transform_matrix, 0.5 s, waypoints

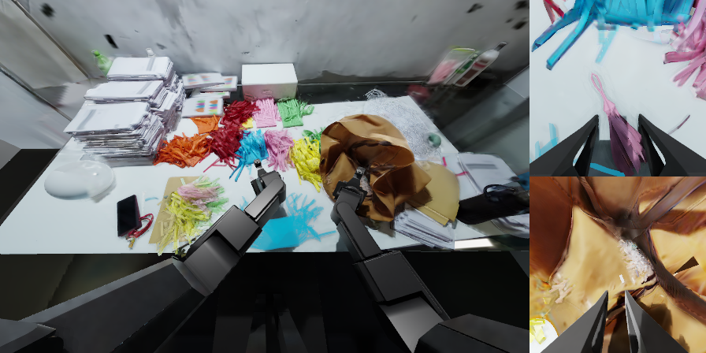R 483 -339 63, 52 -54 -66, -55 -80 21, 24. L 521 36 17, 34 16 -93, 43 -90 0, 62. Base. Camera 218 27 641, 49 0 -87, 0 -100 0
right matrix: 0.646 -0.554 0.524 0.483 -0.256 -0.805 -0.536 -0.339 0.719 0.212 -0.662 0.063; gripper: 0.024
left matrix: 0.839 0.428 0.336 0.521 0.397 -0.904 0.159 0.036 0.372 0.000 -0.928 0.017; gripper: 0.062
base: 0.000 0.000 0.000

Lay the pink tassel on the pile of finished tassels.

right matrix: 0.647 -0.554 0.525 0.483 -0.256 -0.806 -0.535 -0.338 0.719 0.211 -0.662 0.063
left matrix: 0.838 0.427 0.340 0.522 0.397 -0.904 0.158 0.036 0.375 0.002 -0.927 0.019; gripper: 0.039
